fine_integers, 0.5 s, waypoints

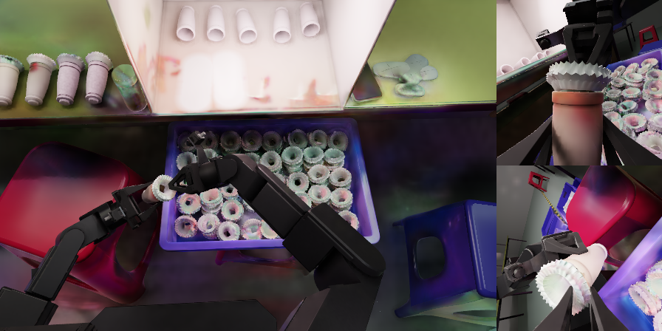R 429 -40 -38, -2 87 -49, 41 -44 -80, 17. L 425 9 -70, 46 -88 10, -79 -46 -41, 47. Camera 107 -176 750, 42 -5 -91, -5 -100 3
42944,-3973,-3790,-20477,-4488,-2386,1703,42545,913,-6959,13320,-12635,19160,4729

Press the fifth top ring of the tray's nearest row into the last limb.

42865,-4476,-2972,-20598,-4705,-2338,0,42647,669,-6537,13009,-12689,19270,256
